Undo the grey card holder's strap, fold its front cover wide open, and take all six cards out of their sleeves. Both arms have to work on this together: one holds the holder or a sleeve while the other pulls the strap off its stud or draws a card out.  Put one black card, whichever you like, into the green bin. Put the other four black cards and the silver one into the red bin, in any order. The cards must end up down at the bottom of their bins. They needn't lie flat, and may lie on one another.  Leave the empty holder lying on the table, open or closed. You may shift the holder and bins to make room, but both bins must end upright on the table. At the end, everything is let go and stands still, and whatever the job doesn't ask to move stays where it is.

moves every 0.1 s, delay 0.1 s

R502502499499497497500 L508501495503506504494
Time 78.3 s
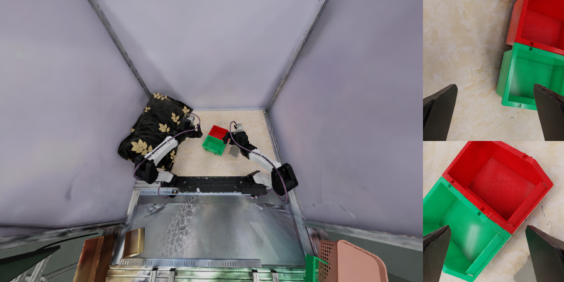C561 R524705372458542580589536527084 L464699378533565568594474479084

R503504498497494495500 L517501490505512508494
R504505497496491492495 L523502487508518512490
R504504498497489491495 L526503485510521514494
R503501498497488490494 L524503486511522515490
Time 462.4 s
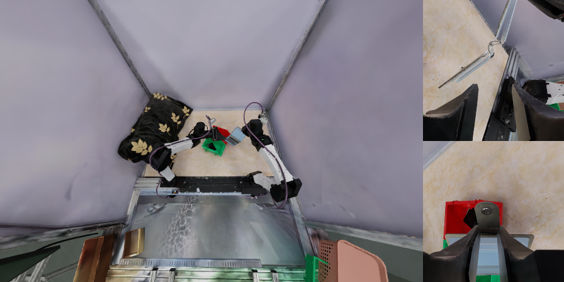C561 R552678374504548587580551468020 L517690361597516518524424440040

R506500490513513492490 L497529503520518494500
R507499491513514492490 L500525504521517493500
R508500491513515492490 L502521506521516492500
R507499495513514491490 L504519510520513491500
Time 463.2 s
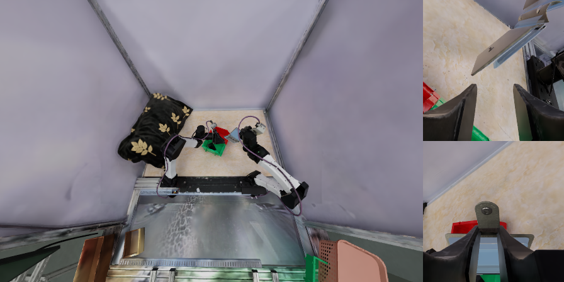C561 R550672369520522595581551471020 L518706365600504501503440420040

R502503502507506490490 L508494515516504491500
R502505502504505491490 L508500511511503494500
R503507502502504493490 L507501506507502496500
R504509501500504494490 L507500505505501497500
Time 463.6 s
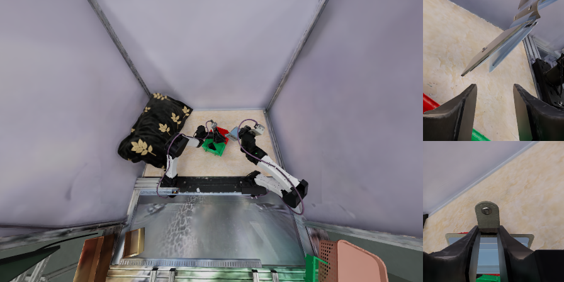C561 R550670369524514596582550472020 L521706367600498499498449414040

R502513501498503494490 L509501503504501498500
R501514500497502494490 L510503503503501499500
R501516500496501494490 L511504503
R500515501496501495490 L510504502
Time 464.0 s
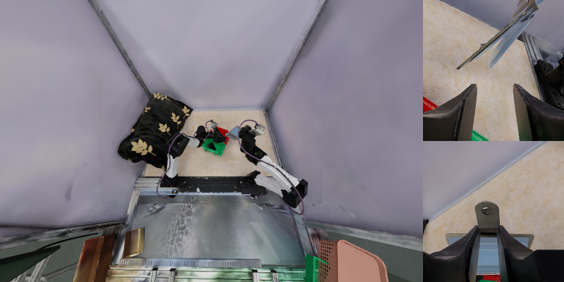C561 R551670369526512596582549471020 L522705368600496498497450413040

R500511501497501496490 L507503503
R500506501 L505503504
R500502500 L504503505
L504503505
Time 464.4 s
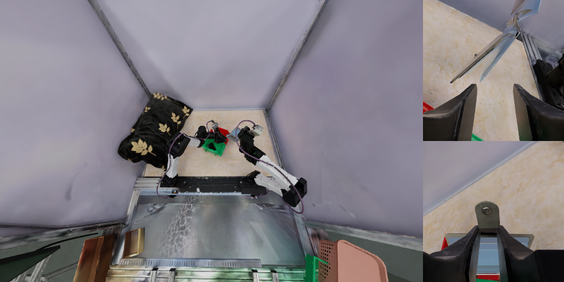C561 R551673369527514595584545469020 L522706367600496497496450413040

L504503505
L504503504
L502503502
hold
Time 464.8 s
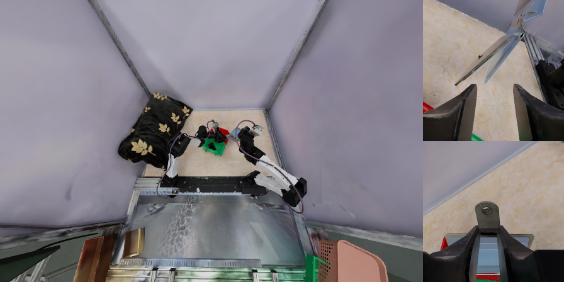C561 R551673369527514595584545469020 L523706369600496498496452412040

hold
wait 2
L502498499
L503495498501501500500
L505493497502501499500
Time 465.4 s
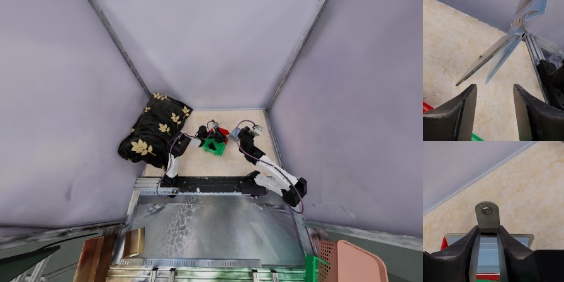C561 R551673369527514595584545469020 L524706368600496497496452412040

L505492496502502499500
L505491495
L504490495
L504489494
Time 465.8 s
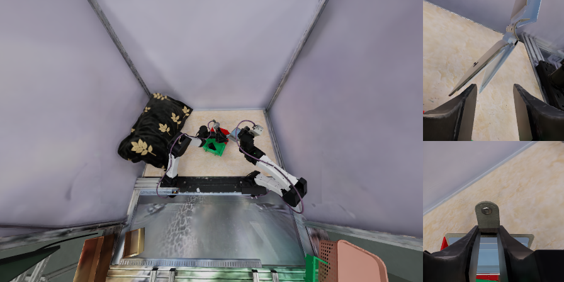C561 R551673369527514595584545469020 L526705367600495496494454411040

L504488494
R502502500497499503490 L503486491497499503500
R505505500493498506490 L501483487494498505500
R507508500490498508490 L500481484491497507500
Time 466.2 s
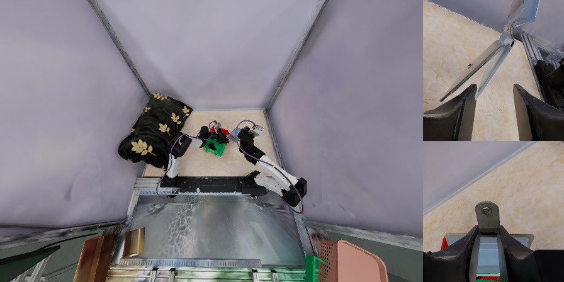C561 R551674369527516595584545469020 L528705365600497495495451413040

R507509500488497510490 L498480481489497508500
R503511503486494509490 L496487483487495509500
R500513506485492508490 L495494485484494509500
R497514510484490507490 L495498487482492509500
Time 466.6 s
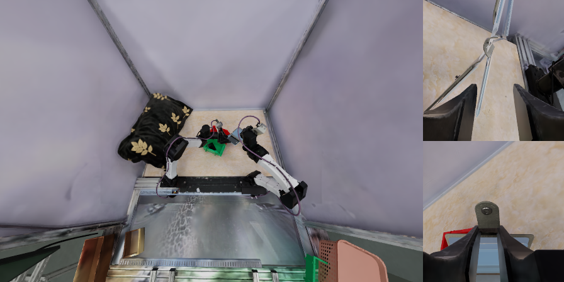C561 R555674371525527593580549465020 L529698361600502499500446416040

R494515511484488507490 L495497488481491509500
R492515511484487508490 L495495488481491509500
R491513510484487508490 L495492489482491508500
R490512510485487508490 L495491490482491507500
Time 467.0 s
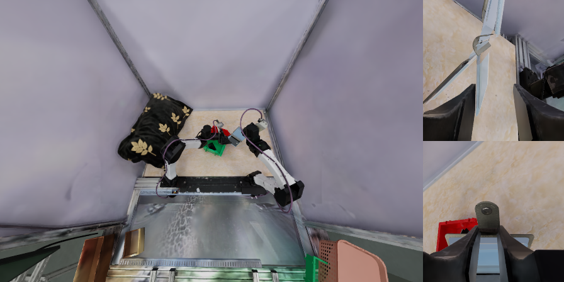C561 R556678375516542589580548463020 L530697359599509506510436424040

R490511509485487508490 L495492491482490507500
R490512509485487508490 L496492491482490507500
R491512508485487508490 L497491491482491507500
R491512508485487508490 L497489491482491507500
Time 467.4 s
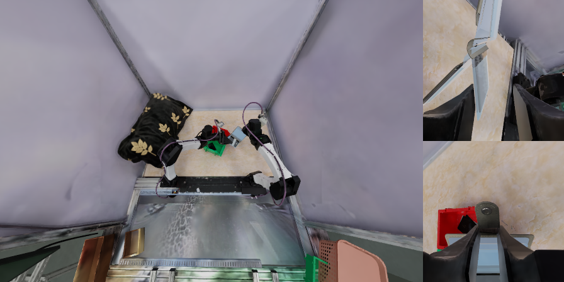C561 R555682379506555584579549463020 L530697357598517513521427435040

R491511507486487507490 L498486493483491506500
R491510506487488507490 L499482495484491505500
R491509504488489506490 L499480496486492504500
R492508502489490505490 L499481496488493503500
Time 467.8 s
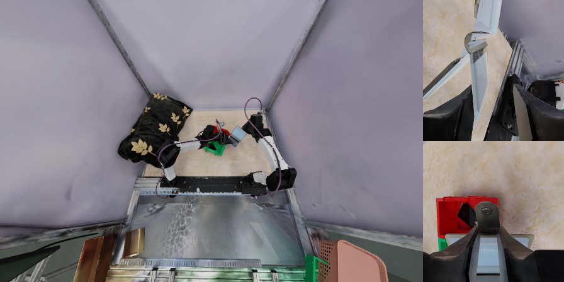C561 R554685382496565576579549463020 L531696356595526518531420448040

R493507501490490505490 L498482496489493502500
R493508501490491505490 L498482496489493502500
R494508502491491505490 L498481496490494502500
R495506501492492504490 L498480496492495501500
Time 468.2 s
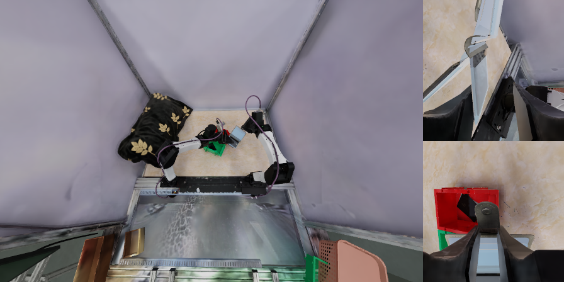C561 R553687384489571570579549463020 L532695356592532521538418458040

R496503499495494503490 L497481496495497499500
R496500497497495502490 L496482496497498498500
R497499496498496501490 L496482496498499498500
R498499497498497501490 L497482496499499497500
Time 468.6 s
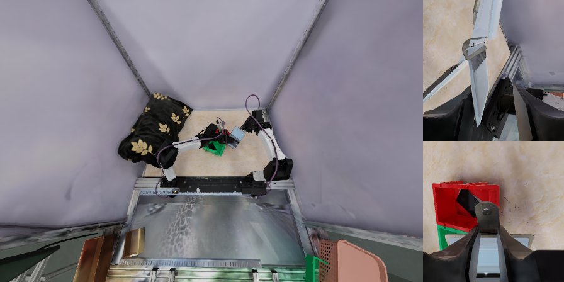C561 R552689384486573567579549463020 L532695356591535522541417462040

R498498497498497501490 L497481496499499497500
R499499498 L498482497500500497500
L499487498
R500503499 L500496499
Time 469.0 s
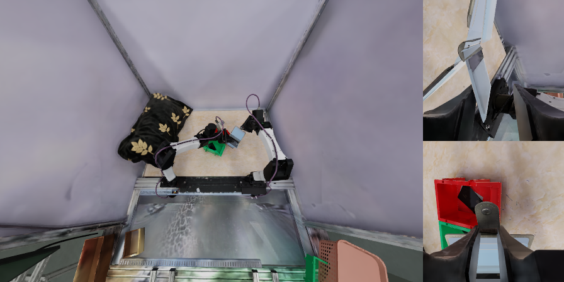C561 R552688383484573566580549465020 L531690355592532523539416463040

R500502500 L500502499
R500501500 L500505499
L500504499
L500504500
